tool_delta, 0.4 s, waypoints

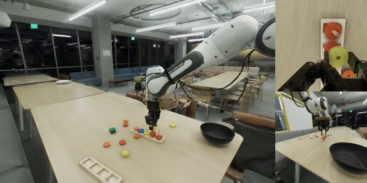R 86 397 703, 1 100 -2, -59 -1 -80, 37. Camera 471, 0 25 97, 100 1 0

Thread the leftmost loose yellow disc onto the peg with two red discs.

R496498506501498500464
